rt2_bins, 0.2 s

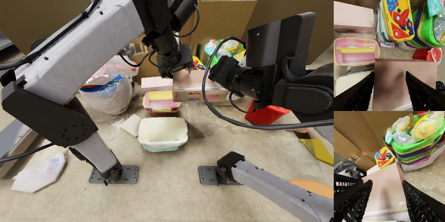R 240 -171 334, 89 5 -46, -19 -87 -45, 66. L 284 -43 313, 41 -35 -84, -1 -92 38, 64. Camera -86 1 553, 62 1 -78, 1 -100 -1

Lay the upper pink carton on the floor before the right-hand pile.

0 124 118 122 128 127 128 76 127 115 116 130 131 126 82
